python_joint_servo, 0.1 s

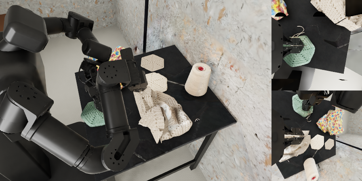R joints -53 -40 51 -135 7 89 71, 445 -70 183, 26 39 -88, 96 -19 20, 9. L joints -65 37 -81 -124 104 74 40, 257 -6 23, 8 -29 -95, -96 -27 0, 3. Camera 194 -668 924, 23 61 -76, 93 -36 0
right.servo_j([-0.933, -0.706, 0.890, -2.364, 0.120, 1.546, 1.245])
right.gripper.move(0.009)
left.servo_j([-1.130, 0.651, -1.405, -2.166, 1.814, 1.289, 0.696])
left.gripper.move(0.003)

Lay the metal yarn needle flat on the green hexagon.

right.gripper.move(0.000)
left.servo_j([-1.127, 0.652, -1.403, -2.170, 1.812, 1.284, 0.695])
left.gripper.move(0.000)
